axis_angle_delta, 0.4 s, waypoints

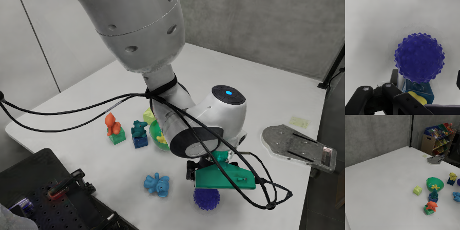R 475 -217 115, 0 0 -100, -67 74 0, 75. Camera 146 -377 718, 53 51 -68, 69 -72 1

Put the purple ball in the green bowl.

position: 0.1 -0.2 -1.6; rotation: -0.74 0.57 0.37 0.3; gripper: 8.7
